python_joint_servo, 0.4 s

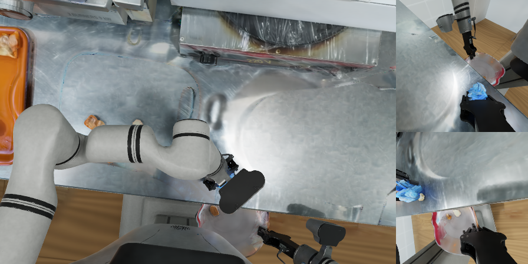R joints -51 107 -84 -113 -115 -90 157, 10 -232 -62, 9 49 -87, -15 -86 -49, 4. L joints -72 -113 130 82 101 78 -129, 157 -95 28, -27 -31 -91, -74 68 -1, 37. Camera 278 15 808, -2 -4 -100, 12 -99 4
right.servo_j([-0.891, 1.873, -1.464, -1.972, -2.015, -1.564, 2.733])
right.gripper.move(0.004)
left.servo_j([-1.253, -1.967, 2.273, 1.433, 1.759, 1.365, -2.260])
left.gripper.move(0.037)

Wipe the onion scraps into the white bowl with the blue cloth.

right.gripper.move(0.000)
left.servo_j([-1.457, -2.092, 2.232, 1.148, 1.656, 1.430, -1.923])
left.gripper.move(0.000)
